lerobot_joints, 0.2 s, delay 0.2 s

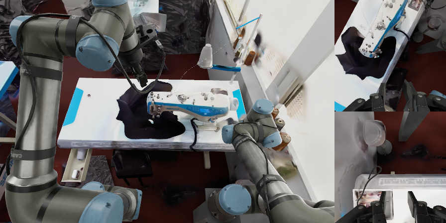R joints -85 -72 -136 -64 89 -176, 315 -412 125, -5 0 -100, 0 100 0, 40. L joints -97 -78 -66 -120 83 53, 338 91 560, 8 -15 -99, -87 -49 0, 41. Camera -128 -1 1083, 54 -1 -84, 1 -100 2
{"right_j1.pos": -85.4, "right_j2.pos": -71.5, "right_j3.pos": -135.9, "right_j4.pos": -63.8, "right_j5.pos": 89.1, "right_j6.pos": -175.7, "right_grip.pos": 46, "left_j1.pos": -96.7, "left_j2.pos": -78.4, "left_j3.pos": -66.2, "left_j4.pos": -119.7, "left_j5.pos": 83.4, "left_j6.pos": 52.9, "left_grip.pos": 46}

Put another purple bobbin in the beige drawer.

{"right_j1.pos": -93.6, "right_j2.pos": -89.1, "right_j3.pos": -135.7, "right_j4.pos": -43.8, "right_j5.pos": 89.2, "right_j6.pos": -183.8, "right_grip.pos": 45, "left_j1.pos": -96.7, "left_j2.pos": -78.4, "left_j3.pos": -66.2, "left_j4.pos": -119.7, "left_j5.pos": 83.4, "left_j6.pos": 52.9, "left_grip.pos": 47}
